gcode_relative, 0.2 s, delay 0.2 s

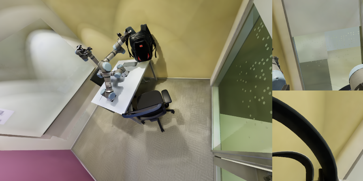R 393 488 620, 78 58 23, 35 -72 60, 12. L -92 104 684, 99 9 -14, 7 -98 -16, 87. Camera 1160 -546 978, -56 37 -74, 82 39 -42

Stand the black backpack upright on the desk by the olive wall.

T1 G91 G1 X-35.1 Y8.0 Z-10.9 A-0.4 B0.3 C0.9 S0.0
